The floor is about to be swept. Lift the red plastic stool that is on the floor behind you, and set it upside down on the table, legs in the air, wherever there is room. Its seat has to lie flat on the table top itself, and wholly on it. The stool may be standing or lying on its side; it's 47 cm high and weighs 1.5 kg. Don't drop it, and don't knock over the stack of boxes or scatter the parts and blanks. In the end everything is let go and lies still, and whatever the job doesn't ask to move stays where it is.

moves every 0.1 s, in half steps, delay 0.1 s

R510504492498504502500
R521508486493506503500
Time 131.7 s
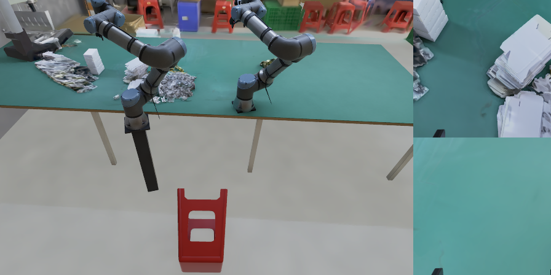C544 R558674715487587547597501525088 L345673658486587546597502526088

R551520464485516505500
R577532445476524507500
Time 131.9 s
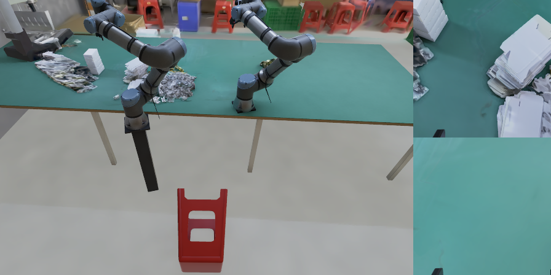C544 R559674714487588546597502524088 L345673658486587546597502526088

R616546414467540511500
R644556387458552516500
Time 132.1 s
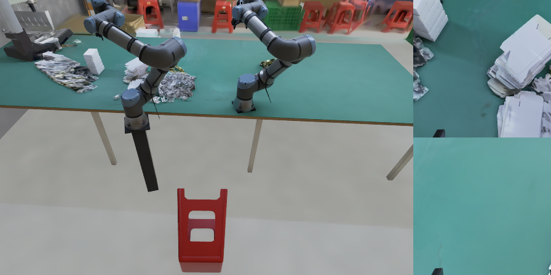C544 R561675713487589544598503521088 L345673658486587546597502526088

R665564359453566519500
R676570337449576520500
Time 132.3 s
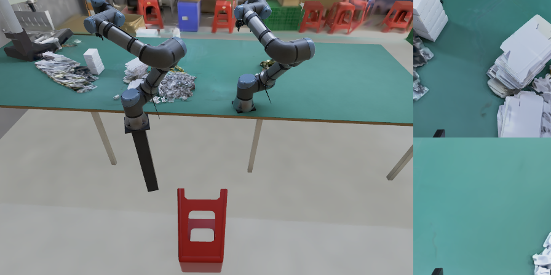C544 R571679706489592537599508509088 L345673658486587546597502526088

R673570320451586520500
R667570308451592520500
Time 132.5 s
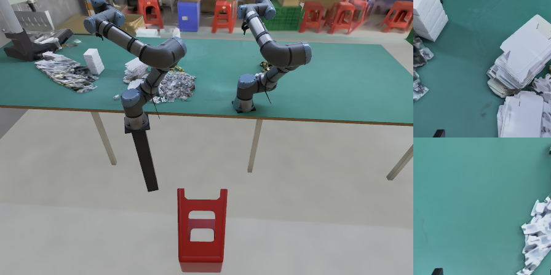C544 R582683697491595529599512493088 L345673658486587546597502526088

R655566300453596521500
R642564293455598519500
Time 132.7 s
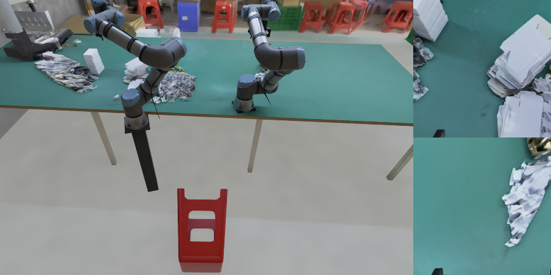C544 R593687686491598520595514473088 L345673658486587546597502526088

R624560289457600518500
R611556286458600516500
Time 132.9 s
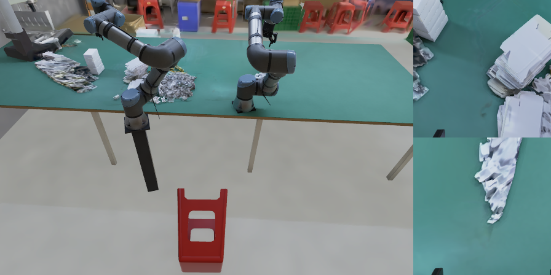C544 R600690677491599514590514458088 L345673658486587546597502526088

R593552284460600514500
R579550282463600513500
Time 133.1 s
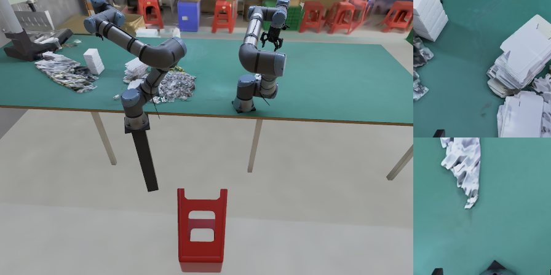C544 R609695661490599506575512435088 L345673658486587546597502526088

R563546280463600511500
R551544280463598509500
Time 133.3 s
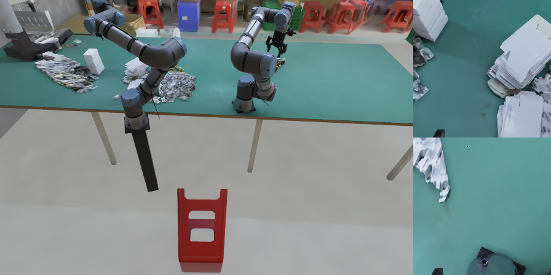C544 R615697648488599500560508420088 L345673658486587546597502526088

R536540279465598509500
R524538278466596507500
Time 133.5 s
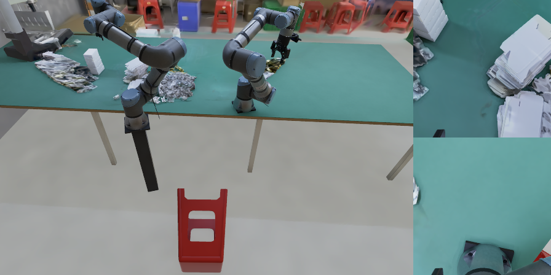C544 R619700635486599496542502409088 L345673658486587546597502526088

R512534278466596505500
R500532277467596503500
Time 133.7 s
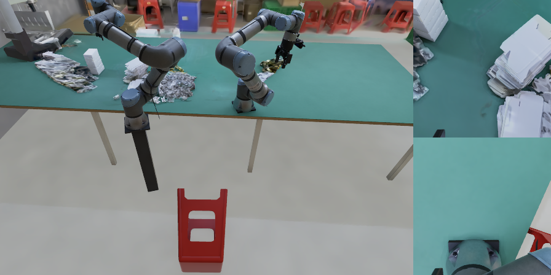C544 R621702622483598492523496403088 L345673658486587546597502526088

R488528275465594501500
R479524273465594501500
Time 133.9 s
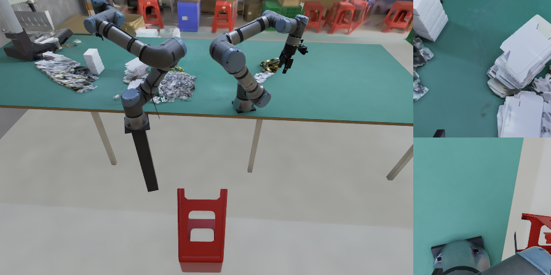C544 R621704608481597489503489401088 L345673658486587546597502526088

R464520272465592499500
R455516270464592498500
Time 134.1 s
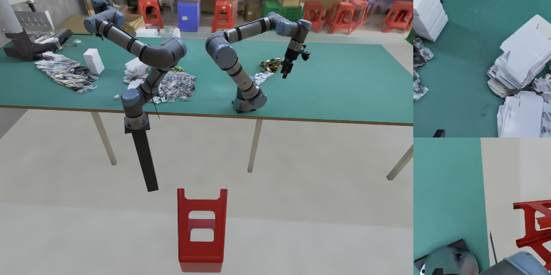C544 R621706595478597486484482403088 L345673658486587546597502526088

R439514266464590496500
R429510264462590496500
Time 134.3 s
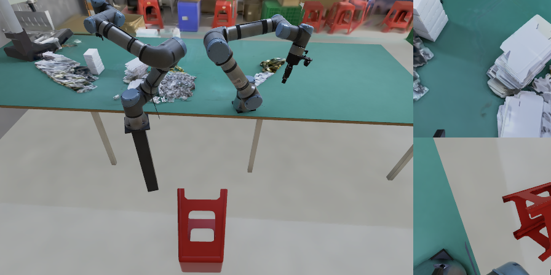C544 R619707581476595483466475409088 L345673658486587546597502526088

R412506261460590494500
R400502258458592493500
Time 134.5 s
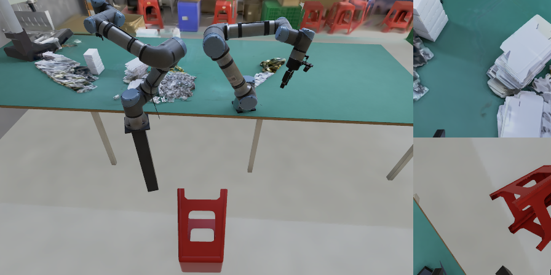C544 R615707567473594480449469420088 L345673658486587546597502526088

R385498259457590491500
R375492259455590490500
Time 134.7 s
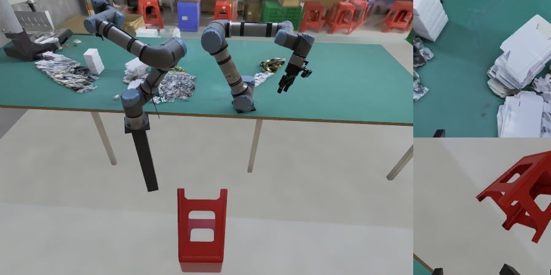C544 R609708552470593478435463434088 L345673658486587546597502526088

R371490277457584489500
R372488293459578489500
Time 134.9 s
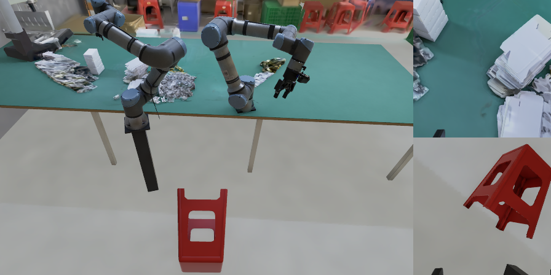C544 R603708538468591475423460450088 L345673658486587546597502526088

R385488327465564491500
R400488354469554491500
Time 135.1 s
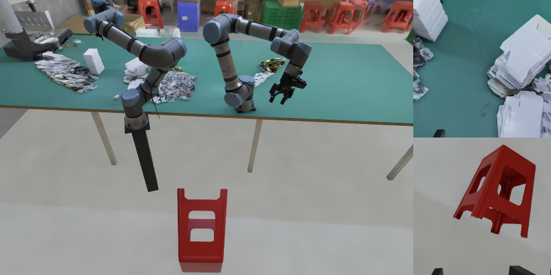C544 R595707525466590473415458467088 L345673658486587546597502526088

R421490389477540493500
R440492418483530494500
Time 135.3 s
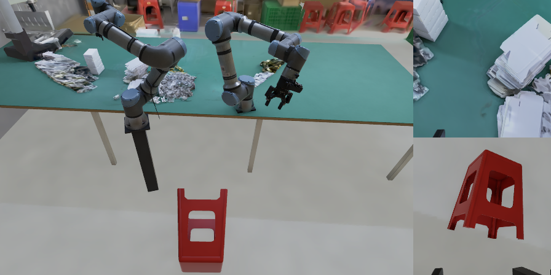C544 R589706516464589471411458481088 L345673658486587546597502526088

R460494447489520496500
R476496468492512498500
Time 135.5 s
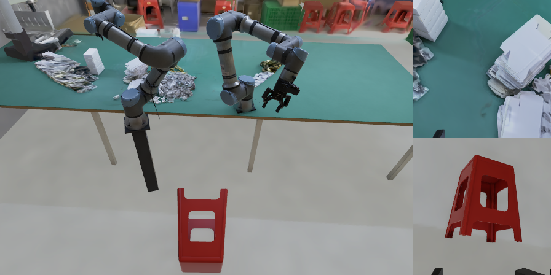C544 R585706511463588470410458488088 L345673658486587546597502526088

R487496483496506499500
R494498491
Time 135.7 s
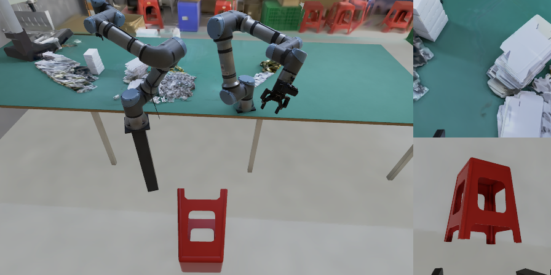C544 R583706509463588470409459492088 L345673658486587546597502526088

R497498495
hold
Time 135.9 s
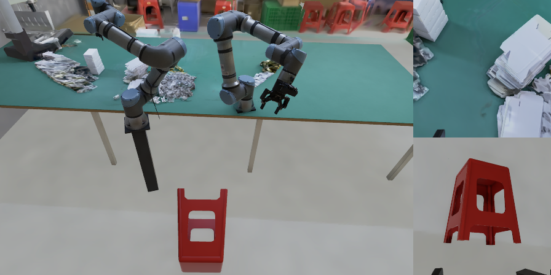C544 R583706508462588470409459493088 L345673658486587546597502526088

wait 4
R495510495502502500500
R489522492505502503500
R470552477515506507500
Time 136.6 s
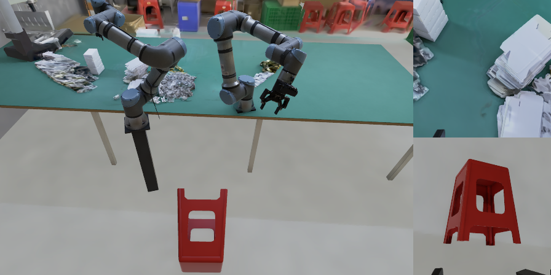C544 R582706507462588470409458493088 L345673658486587546597502526088

R454578468523508509500
R426618452532512511500
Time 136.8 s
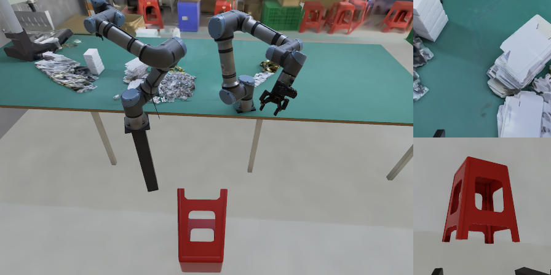C544 R581708506461588472410458493088 L345673658486587546597502526088

R405650439541516511500
R386676429545518508500
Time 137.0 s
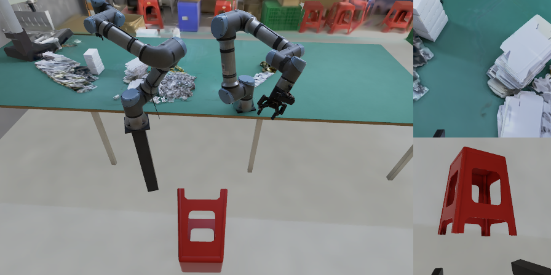C544 R577714504458588478411456492088 L345673658486587546597502526088

R373694424548520504500
R365704424545520499500
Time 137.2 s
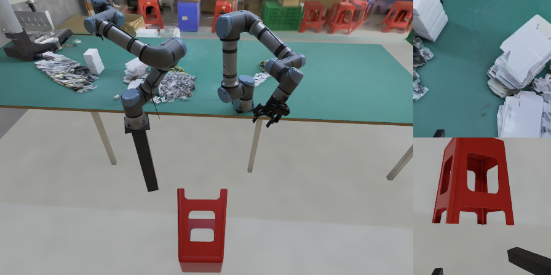C544 R571724499456589488411455491088 L345673658486587546597502526088

R361710424544520495500
R358714425539518488500
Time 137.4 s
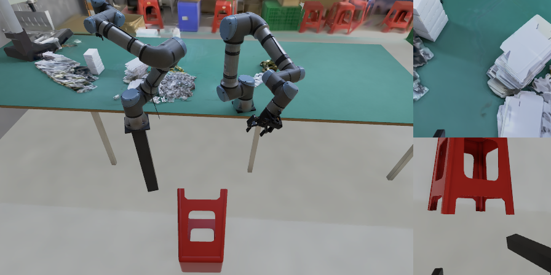C544 R563736494455589499411455491088 L345673658486587546597502526088

R358714427534518485500
R358716429527516479500
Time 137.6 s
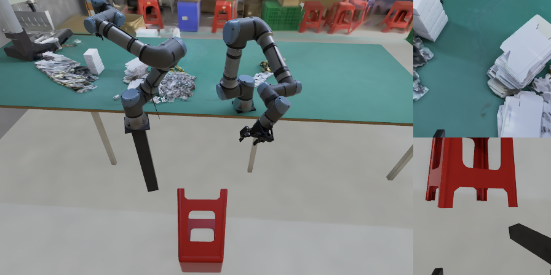C544 R555748490457590508410457491088 L345673658486587546597502526088

R357716431523516476500
R355716433516514475500
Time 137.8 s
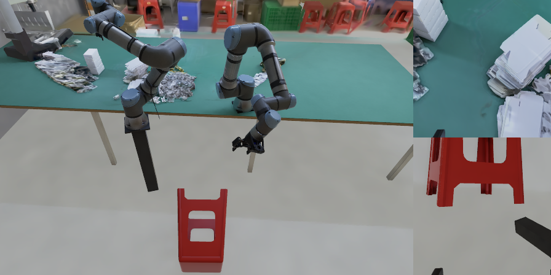C544 R547761485461591515408462491088 L345673658486587546597502526088

R354716435512512472500
R354716435506510473500
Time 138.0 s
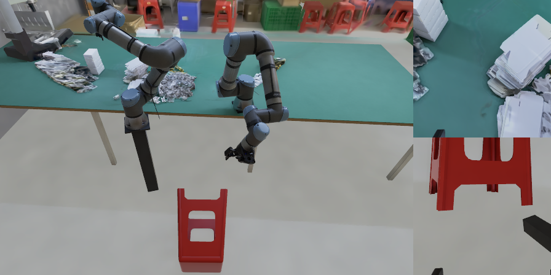C544 R538774481466592520406467493088 L345673658486587546597502526088

R354716436502510472500
R352716438496508471500
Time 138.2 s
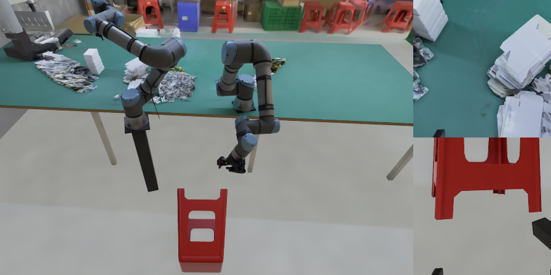C544 R529787477472593522404472494088 L345673658486587546597502526088

R352714438492506472500
R349714440485506472500
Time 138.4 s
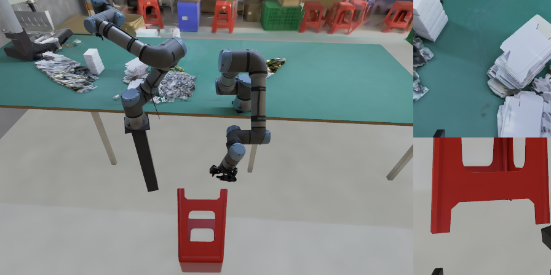C544 R520800472478595522403478496088 L345673658486587546597502526088

R349712442481504474500
R346712443475502474500
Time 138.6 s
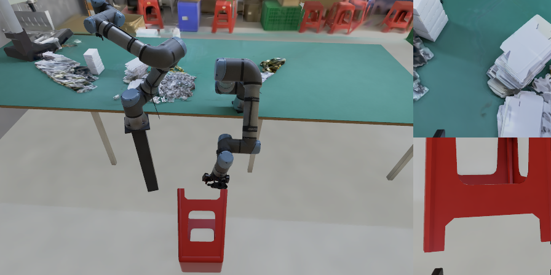C544 R512812469484597520401484498088 L345673658486587546597502526088

R344710445470500475500
R342708446466498478500
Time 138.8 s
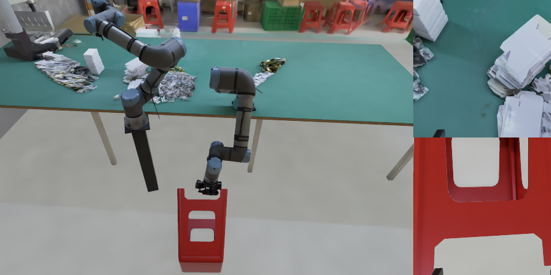C544 R502825465489598516401489499088 L345673658486587546597502526088

R339706448461496482500
R346694453458494485500
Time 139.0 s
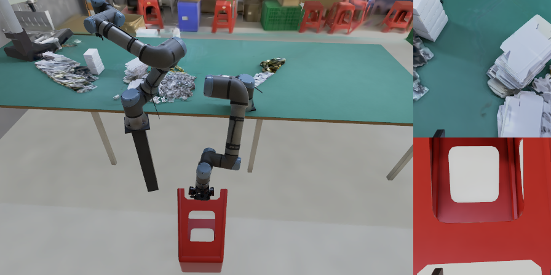C544 R493837461494599509400494500088 L345673658486587546597502526088

R353682461457494489500
R374654469460494494500
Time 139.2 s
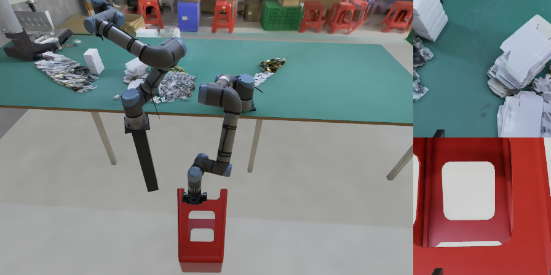C544 R483849458497600500400497499088 L345673658486587546597502526088

R392630477466494497500
R417600485472494498500
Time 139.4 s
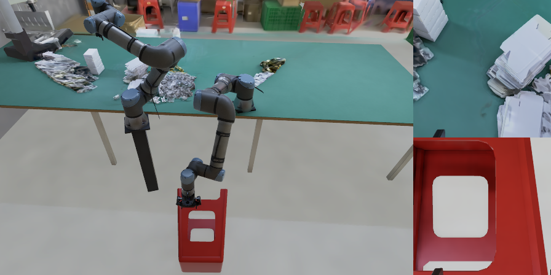C544 R475859456499600491400499498088 L345673658486587546597502526088

R439576491480494500500
R460550496486496499500
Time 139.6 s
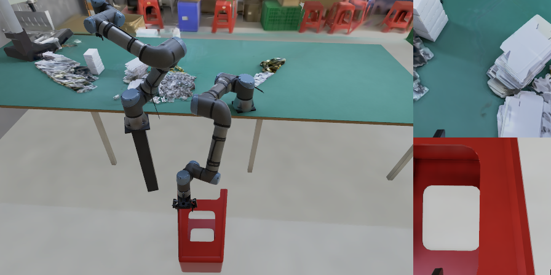C544 R470866455499599485400499497088 L345673658486587546597502526088

R478530497492498500500
R490516500
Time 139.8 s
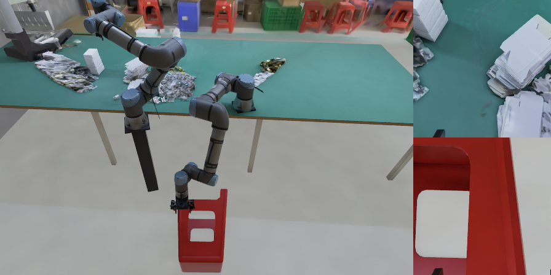C544 R467869454500598482400499496088 L345673658486587546597502526088

R496508501
R500504500
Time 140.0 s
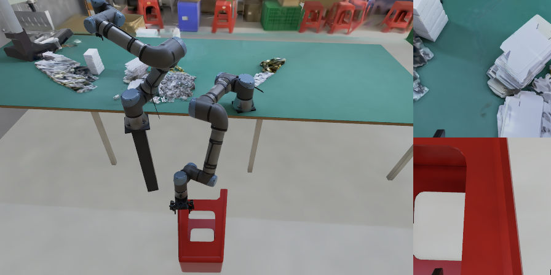C544 R466870454500598481400499496088 L345673658486587546597502526088

hold
hold
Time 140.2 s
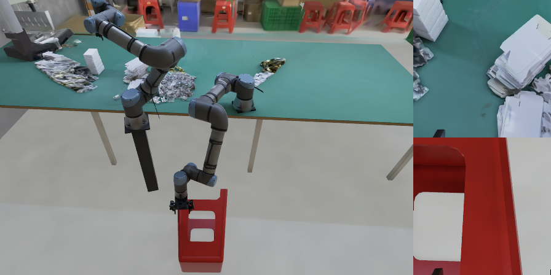C544 R466870454499598480400499496088 L345673658486587546597502526088

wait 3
R500510498
R501518496
R502544490
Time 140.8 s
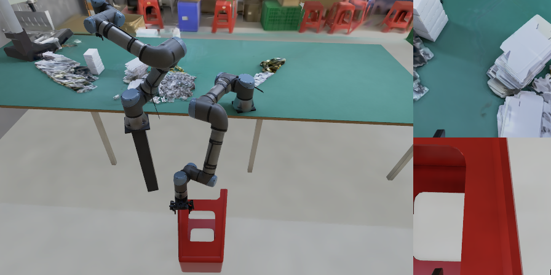C544 R466871454500598480400499496088 L345673658486587546597502526088

R504564482
R505588478
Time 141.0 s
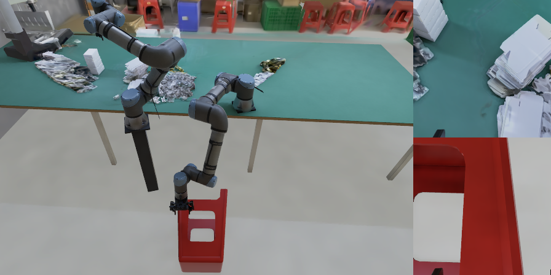C544 R466873454500598480400499496088 L345673658486587546597502526088

R503604476
R503606476
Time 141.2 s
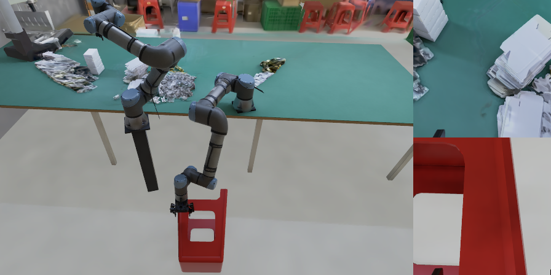C544 R466878452500598480400499496088 L345673658486587546597502526088

R503602478
R501582484
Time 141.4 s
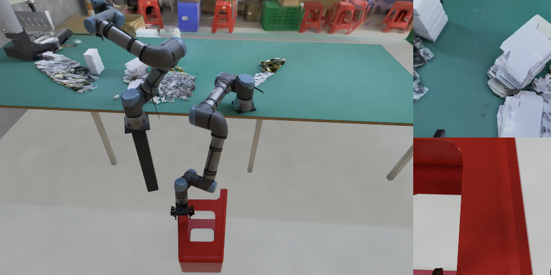C544 R466884451500598480400499496088 L345673658486587546597502526088

R501564488
R502542492
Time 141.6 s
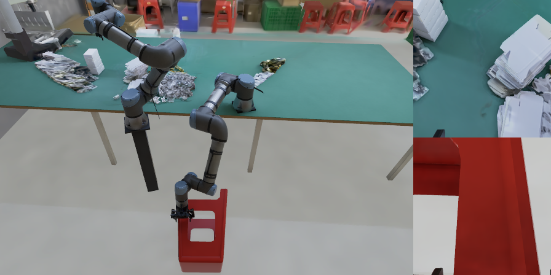C544 R466889450500598480400499496088 L345673658486587546597502526088

R501524496
R500512498500498500460
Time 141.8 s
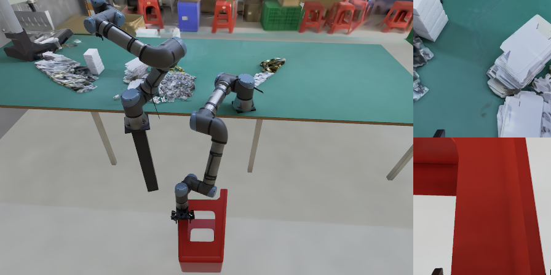C544 R466892449500598480400499496088 L345673658486587546597502526088

R500506500500498500460
R500502500500498500460
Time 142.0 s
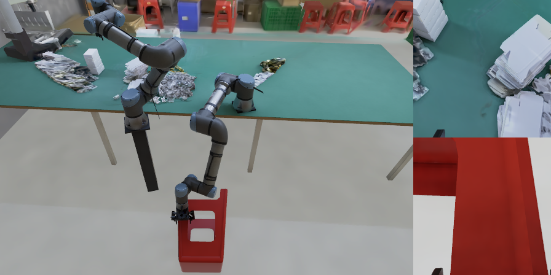C544 R466893449500598480400499496088 L345673658486587546597502526088

hold
R500500500500500500460
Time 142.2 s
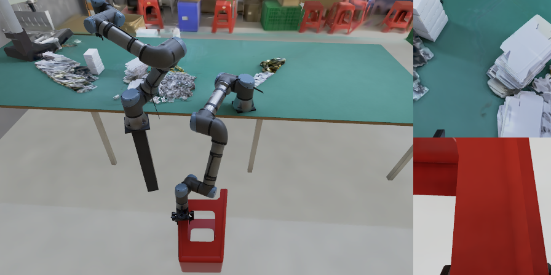C544 R466893449500598480400499495075 L345673658486587546597502526088

R502502500500500498460
R502502500500500498460
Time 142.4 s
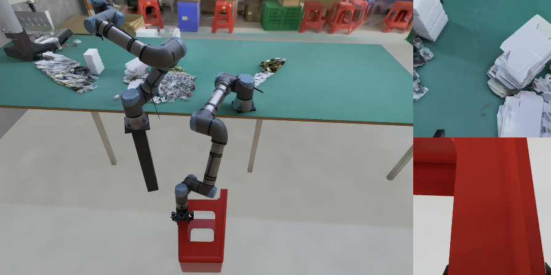C544 R466893449500598480400499495071 L345673658486587546597502526088

R502502500500500498460
hold
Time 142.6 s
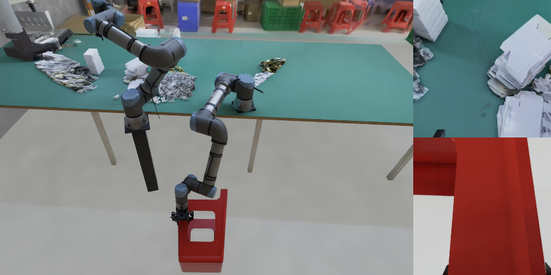C544 R466893449500598480400499495071 L345673658486587546597502526088

hold
hold
